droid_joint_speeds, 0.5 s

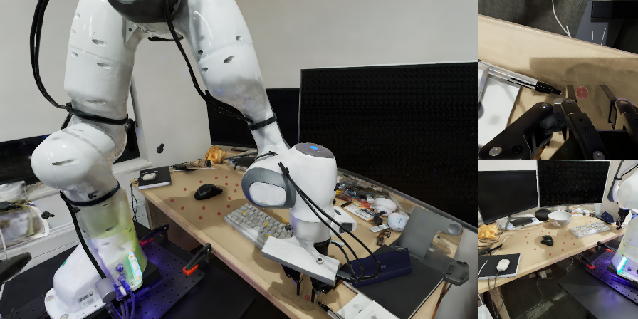R joints -47 20 -14 -142 16 162 -77, 208 -427 21, 0 -1 -100, -1 100 -1, 31. Camera -217 -560 503, 76 56 -34, 58 -81 -4

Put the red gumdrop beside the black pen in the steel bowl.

[0.01, 0.00, -0.01, 0.00, 0.02, 0.00, -0.01, 0.65]
